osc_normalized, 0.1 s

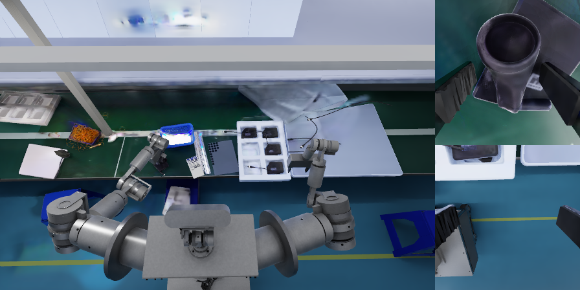R 406 -543 255, -4 -3 -100, -1 -100 3, 96. L 593 333 41, 0 -1 -100, -89 45 0, 60. Camera -142 -40 1563, 49 -2 -87, -1 -100 1

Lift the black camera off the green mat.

[0.000, 0.000, 0.000, 0.000, 0.000, 0.000, -1.00, -0.005, 0.001, -0.007, 0.000, 0.000, 0.000, -0.24]
